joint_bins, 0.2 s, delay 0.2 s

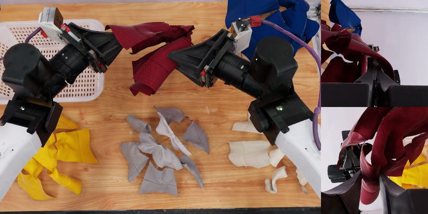R joints 19 92 71 9 -33 81, 406 -37 313, 60 78 -19, -8 -17 -98, 28. L joints -15 92 68 24 29 -89, 440 71 346, 72 -69 -1, 1 0 100, 0. Camera 149 1 823, 28 0 -96, -2 -100 0

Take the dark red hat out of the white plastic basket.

128 129 129 128 128 128 0 132 133 143 116 131 129 0
